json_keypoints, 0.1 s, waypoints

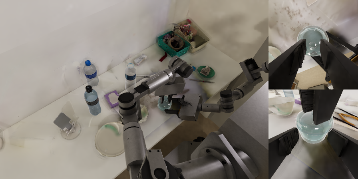R 303 -32 26, 77 40 -50, 46 -89 1, 67. L 332 -19 66, 0 0 -100, -51 -86 1, 31. Camera -4 467 952, 45 -36 -81, -63 -78 0
{"right": {"points": [211.0, -79.2, 86.1, 283.3, 7.1, 26.0, 323.6, -70.1, 26.6]}, "left": {"points": [332.0, -18.8, 186.0, 318.6, -41.2, 66.1, 344.7, 2.5, 65.8]}}

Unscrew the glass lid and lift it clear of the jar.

{"right": {"points": [209.0, -79.3, 84.9, 290.8, -12.0, 24.1, 311.7, -52.5, 24.5]}, "left": {"points": [332.1, -18.0, 185.6, 326.7, -26.7, 65.7, 336.9, -9.4, 65.6]}}
